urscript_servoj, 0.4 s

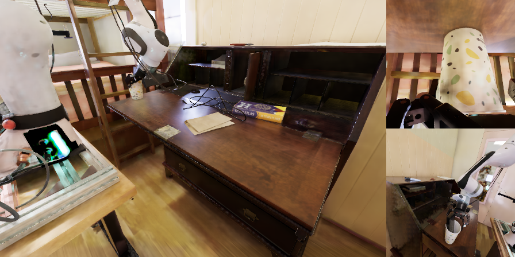R joints 21 9 -15 -143 75 126 -146, 431 204 71, -1 76 -65, -100 -2 -1, 83. Camera -32 -633 276, 65 59 -47, 66 -75 -2
servoj([0.3678, 0.1652, -0.2553, -2.4888, 1.3089, 2.1948, -2.5422])
rq_move(2)

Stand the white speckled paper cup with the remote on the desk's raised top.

servoj([0.3788, 0.2143, -0.2386, -2.4529, 1.3372, 2.1988, -2.5518])
